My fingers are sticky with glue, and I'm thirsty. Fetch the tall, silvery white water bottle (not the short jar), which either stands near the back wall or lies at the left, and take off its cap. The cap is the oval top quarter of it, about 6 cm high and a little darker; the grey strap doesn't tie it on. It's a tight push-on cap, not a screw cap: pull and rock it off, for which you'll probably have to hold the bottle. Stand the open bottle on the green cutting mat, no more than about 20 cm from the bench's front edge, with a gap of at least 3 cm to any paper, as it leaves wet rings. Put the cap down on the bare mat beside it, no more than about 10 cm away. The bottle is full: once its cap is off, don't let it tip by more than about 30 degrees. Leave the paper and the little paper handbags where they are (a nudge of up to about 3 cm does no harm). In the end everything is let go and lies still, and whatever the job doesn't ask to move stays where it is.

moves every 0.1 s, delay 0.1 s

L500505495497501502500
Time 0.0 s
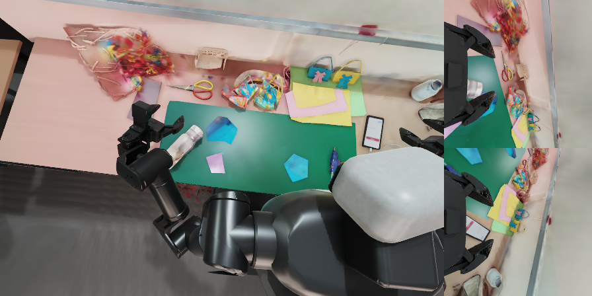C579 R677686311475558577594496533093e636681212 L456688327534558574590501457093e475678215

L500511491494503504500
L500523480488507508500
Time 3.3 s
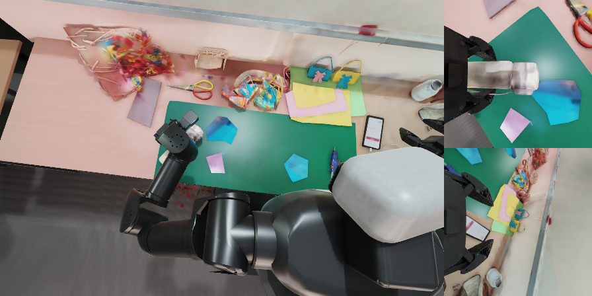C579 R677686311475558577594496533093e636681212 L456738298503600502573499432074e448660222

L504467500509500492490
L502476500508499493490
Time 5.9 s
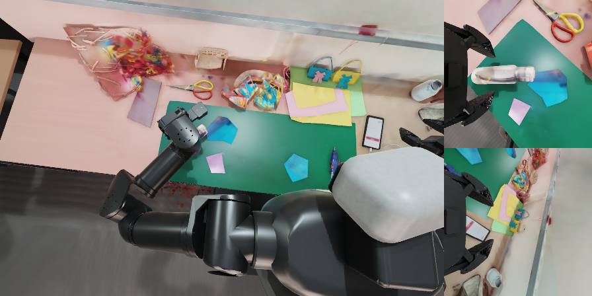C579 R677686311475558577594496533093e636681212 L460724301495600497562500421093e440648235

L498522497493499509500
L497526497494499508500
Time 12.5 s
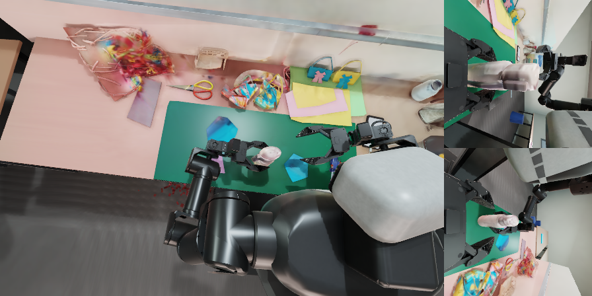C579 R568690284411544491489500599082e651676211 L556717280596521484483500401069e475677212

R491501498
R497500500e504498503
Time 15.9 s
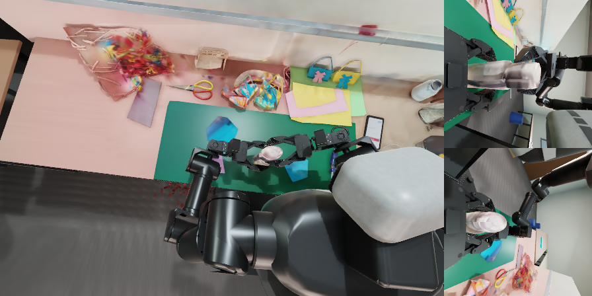C579 R541697280411543488487500599053e641680215 L557718280597519484483501401069e475678213

R500501501501500500460 L498506498
R500500501500500500460 L498506498
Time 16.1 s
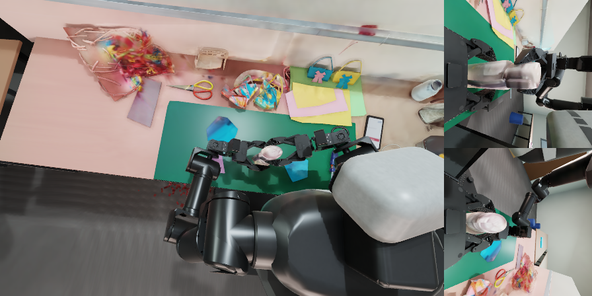C579 R541697280411543488487499599051e641680215 L557718281597519484483501401069e475678213

R500500501500500500460 L498506498
R500499500503500501490 L498507498
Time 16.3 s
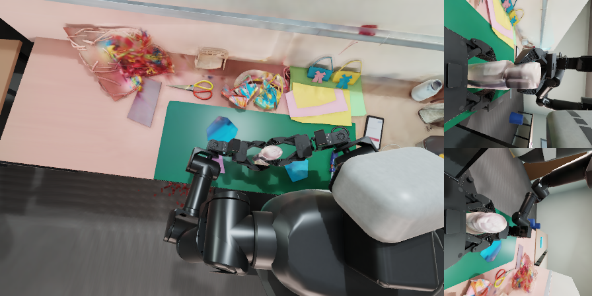C579 R541697280411543488487499599051e641680215 L557718281597519484483501401069e475678213

R500498499506500501490 L498507498
R500498499506500501490 L498508497
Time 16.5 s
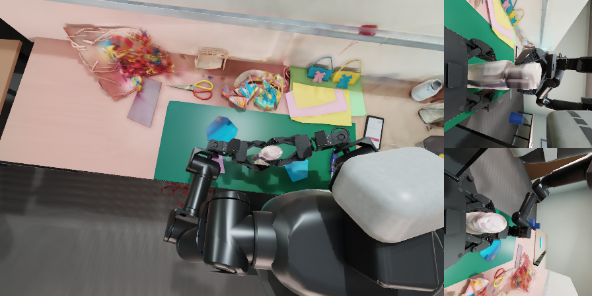C579 R541697280410543490487497599051e641680214 L557718281597519484484502401069e475678213

R501498499506500500490 L498508497
R500497501498500499490 L498508497
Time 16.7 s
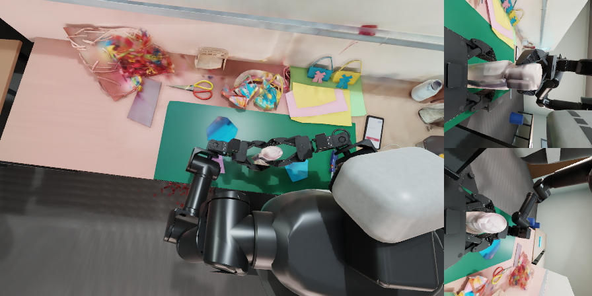C579 R541697280410543491487493599051e642680213 L557718281597519484483502401069e475678213

R500496502490500499490 L498509497
R499494503488499499490 L497509498
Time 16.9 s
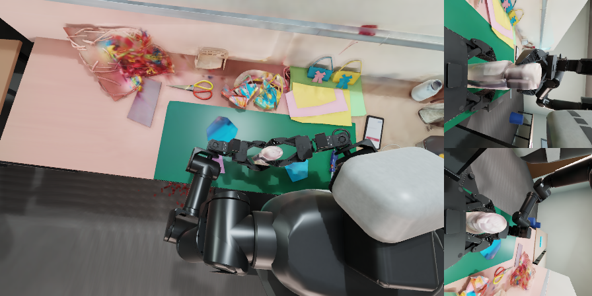C579 R541697280411544490488497599051e642680214 L557718281597519484483502401069e475678213

R499493503488499499490 L497510498
R499493500499499501490 L497510497
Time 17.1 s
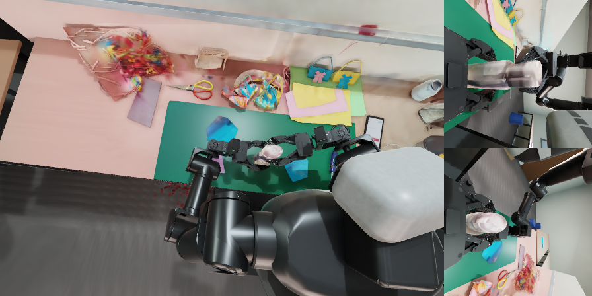C579 R541696281411544486488507599051e640681217 L557718281597519484483502401069e475678213

R499494498509499502490 L497510497498500502490
R501497496513500501490 L497510496498500502490
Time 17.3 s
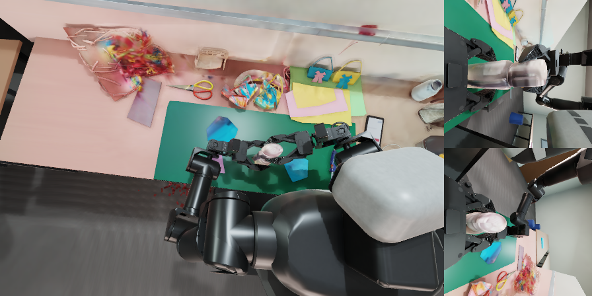C579 R541694281411543486487504599051e640681218 L557718281597519484483502401069e475678214

R502498494515500501490 L497510497498500503490
R501498495505500501490 L497510497498500503490
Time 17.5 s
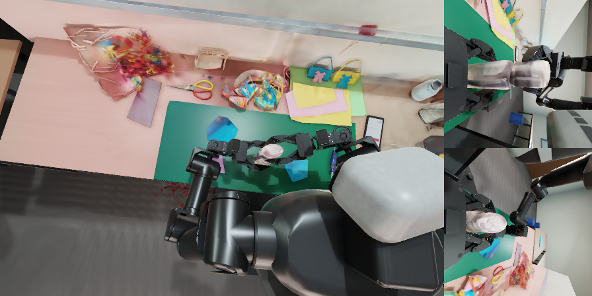C579 R541694281410543492487493599051e641680215 L557718281597519484483502401069e475678214

R501497496495499500490 L497509497498500503490
R500493500493499499490 L497508497498500503490
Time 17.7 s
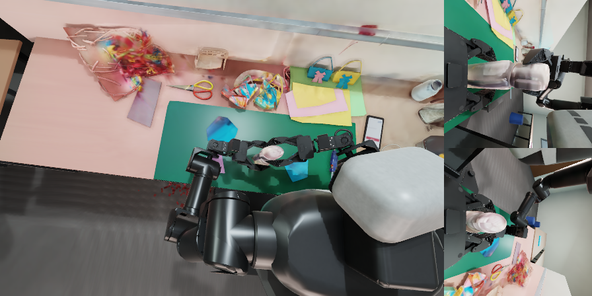C579 R541694280410543492488492599051e642680213 L557718281597519484483502401069e475678214

R499492501493499499490 L497507497498500503490
R498493499497499501490 L497507496
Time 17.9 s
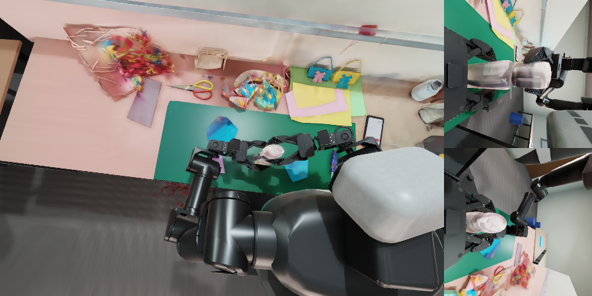C579 R542693281411544490488498599051e641680215 L557718281597519484483502401069e475678213

R498496498 L497507496
R499499497e504499502 L497507496
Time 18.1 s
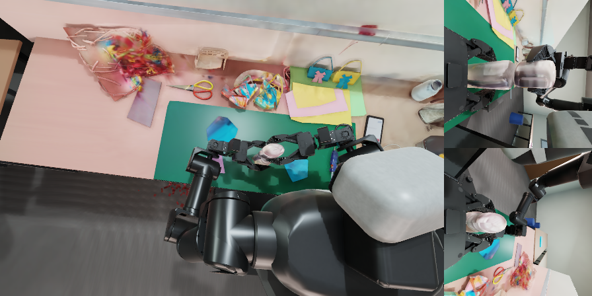C579 R541692281410543489488499599051e641680217 L557718281597519484484502401069e475678213

R500499497e504499502 L497507497
R500500497 L497507497
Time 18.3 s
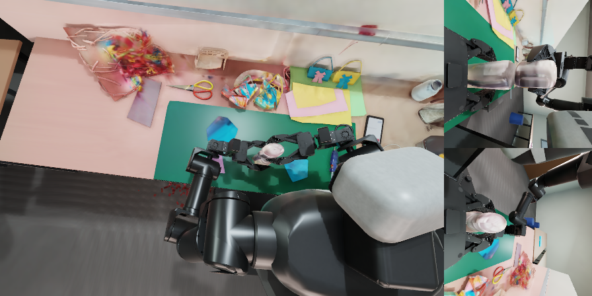C579 R541692281410543490488499599051e641680217 L557718281597519484484502401069e475678213

R499499497 L497507496
R500499498 L497507497
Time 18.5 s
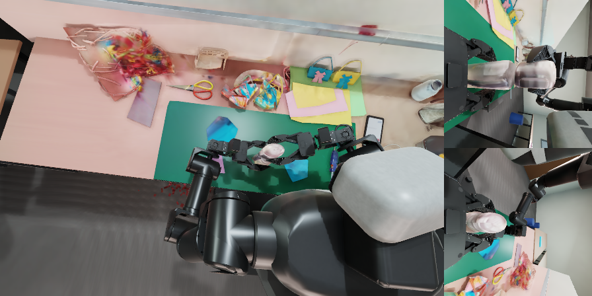C579 R541692281410543489488499599051e642680217 L557718281597519484484502401069e475678213

L497507497
L497507497
L497507497
L497507497
L497507497
L497507497
R501497502 L497506497
R503494504 L497505497
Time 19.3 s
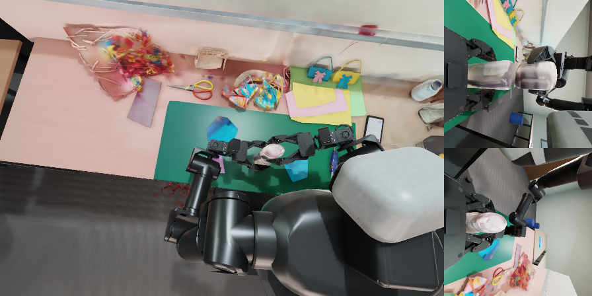C579 R541691280410543489487499599051e642680217 L557718281597519484484502401069e475678213

R510491513 L497504496
R517491522 L497503496
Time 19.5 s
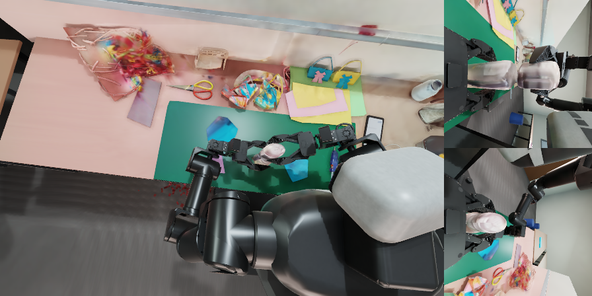C579 R542690281410543488486499599051e642680218 L557718281597520484484501401068e475678213

R527496534 L497503496499501501526
R532499540 L498502497499501501526
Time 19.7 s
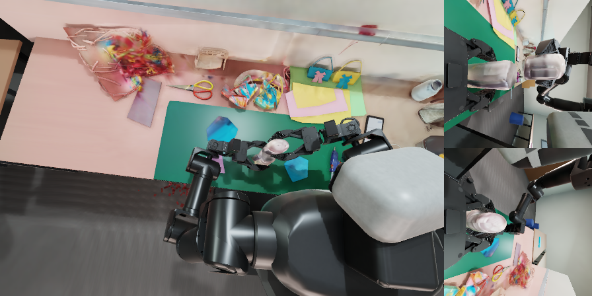C579 R546688286410542487486499599051e643679222 L557718281597520484484501401069e474677213

R531511540 L494500498499500501522
R527520535 L492497500500500500511
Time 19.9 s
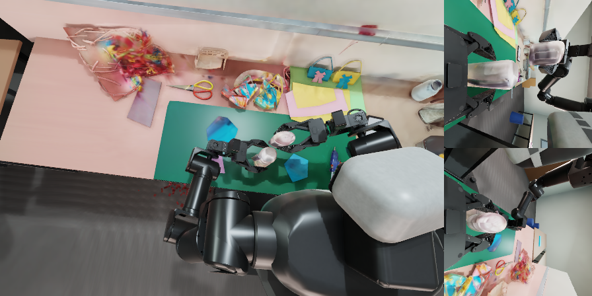C579 R552688293410542488486499599051e644679226 L556719280596521484484500401086e474677213

R518538522 L483496502
R510549513 L475495504
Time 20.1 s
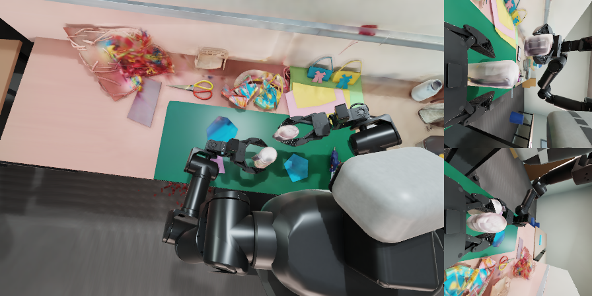C579 R557693299410543488486498599051e645678228 L554718280596521484484500401093e473677213

R503560502 L466493506
R499565496 L461490506
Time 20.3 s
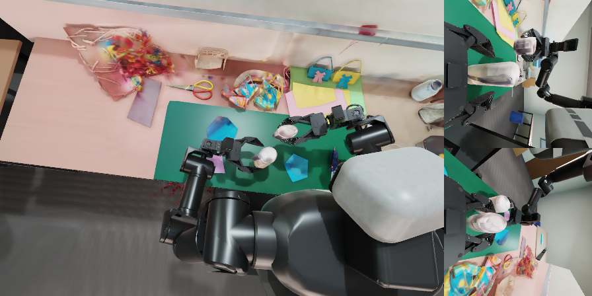C579 R558703302410543489487497599051e644678228 L548717281597520484483500401093e471676213

R497564493 L458486506e472485505
R496560493 L458482506e469482505
